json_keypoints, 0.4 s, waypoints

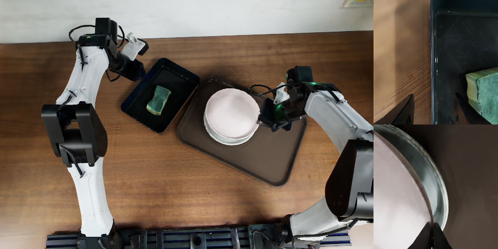R 347 -222 70, 11 32 -94, -35 -87 -34, 3. L 540 178 85, 27 -35 -90, -56 -81 15, 36. Camera 70 26 790, 36 -1 -93, -4 -100 0
{"right": {"points": [332.8, -260.7, 182.9, 350.5, -212.2, 74.0, 342.6, -232.1, 66.2]}, "left": {"points": [508.4, 220.7, 193.0, 524.5, 155.6, 89.7, 555.9, 200.8, 81.2]}}

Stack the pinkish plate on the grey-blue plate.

{"right": {"points": [327.5, -255.7, 184.6, 346.5, -210.0, 74.8, 339.5, -227.4, 68.1]}, "left": {"points": [507.8, 221.7, 188.5, 521.8, 156.3, 85.2, 553.5, 200.3, 76.2]}}
